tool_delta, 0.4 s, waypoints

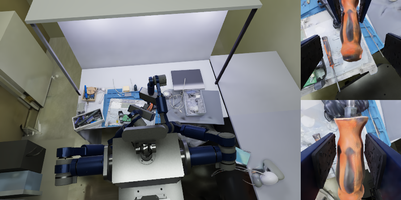R -10 1140 612, 0 100 0, 90 0 -43, 32. L -37 1093 547, 22 85 48, 90 1 -43, 70. Camera 1258, -1 86 50, 100 1 0

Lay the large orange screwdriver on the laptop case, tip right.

R500500500500500500473 L495499554500500499501
